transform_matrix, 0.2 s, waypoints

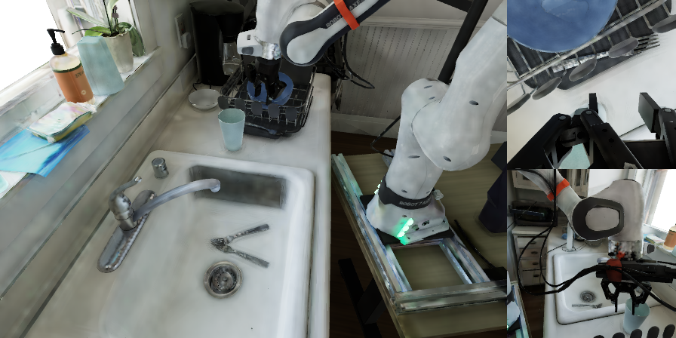R 327 -343 183, 4 -24 -97, -62 75 -21, 45. Camera 459 479 660, -9 -72 -69, -99 12 0
matrix: -0.781 -0.623 0.043 0.327 -0.614 0.752 -0.240 -0.343 0.117 -0.213 -0.970 0.183; gripper: 0.045

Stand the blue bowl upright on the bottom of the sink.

matrix: -0.713 -0.698 0.061 0.290 -0.681 0.670 -0.294 -0.364 0.165 -0.251 -0.954 0.194
